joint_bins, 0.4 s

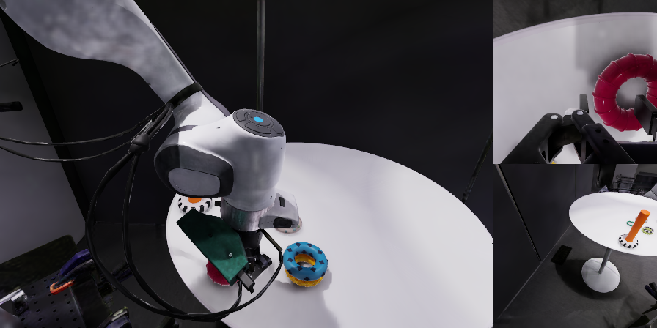R joints -18 15 -11 -138 22 146 -46, 423 -210 46, 0 18 -98, 0 98 18, 51. Camera 190 -492 494, 60 64 -48, 72 -69 -2

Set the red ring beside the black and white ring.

131 138 129 129 135 138 125 146
